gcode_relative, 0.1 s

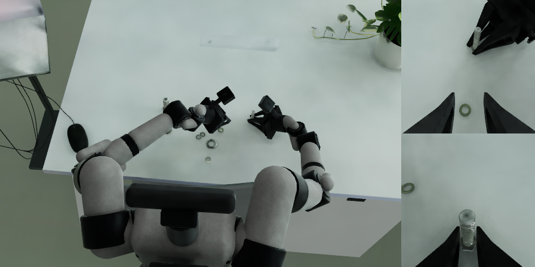R 555 -174 12, 39 80 -46, 90 -44 0, 17. L 509 -79 82, 38 -61 -70, -85 -53 0, 31. Camera -279 -49 1297, 51 3 -86, 6 -100 0

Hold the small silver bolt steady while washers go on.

T1 G91 G1 X0.0 Y0.0 Z0.0 A0.0 B0.0 C0.0 S0.0
T2 G91 G1 X-5.3 Y12.0 Z-4.1 A3.2 B2.2 C1.6 S31.0
